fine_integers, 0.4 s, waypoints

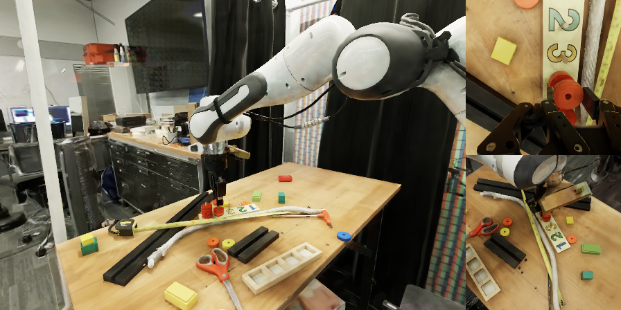R 716 14 67, -2 0 -100, -91 41 2, 35. Camera 130 478 406, 71 -66 -24, -69 -73 -4
71605,1434,6655,16960,-26252,-130,3539

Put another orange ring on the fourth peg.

71872,1466,6359,17083,-26285,-18,1634
